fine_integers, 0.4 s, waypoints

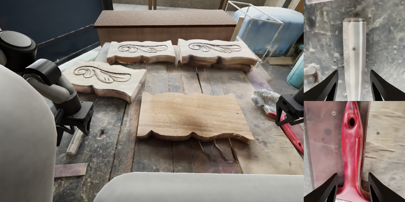R 349 -365 20, -6 0 -100, -8 100 1, 42. L 304 273 20, -13 1 -99, 4 100 0, 43. Base. Camera 63 57 407, 69 1 -72, 2 -100 1
34928,-36538,2042,1219,-30812,-61,4214,30358,27334,1958,-665,-30147,-117,4283,0,0,0

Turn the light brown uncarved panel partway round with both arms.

34977,-36542,2053,1261,-30844,-42,4319,30410,27171,2297,-618,-30110,28,4407,-5,1,7
